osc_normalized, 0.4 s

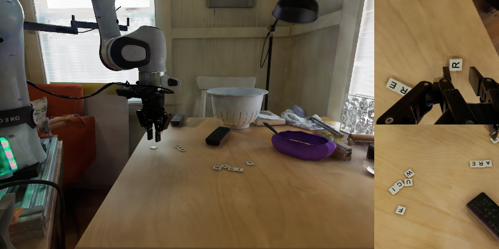R 377 73 40, -3 -1 -100, -55 84 1, 31. Camera 165 -665 291, 40 88 -26, 91 -42 -1

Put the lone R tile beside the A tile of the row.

[-0.002, -0.004, 0.005, -0.001, 0.003, 0.003, 0.29]
